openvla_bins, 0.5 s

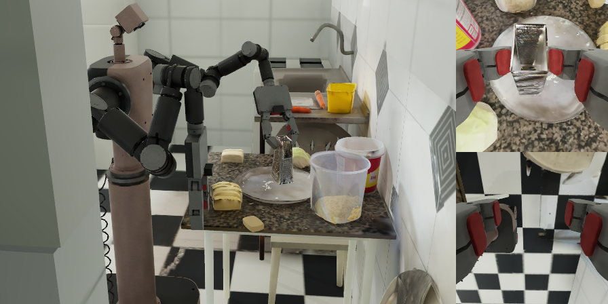R -81 192 1521, 3 94 34, -12 35 -93, 104. L 223 -22 2073, 19 94 -29, -96 11 -27, 37. Camera 843, 0 -94 -34

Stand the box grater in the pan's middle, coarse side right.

128 128 128 128 128 128 255 129 128 128 128 128 128 5
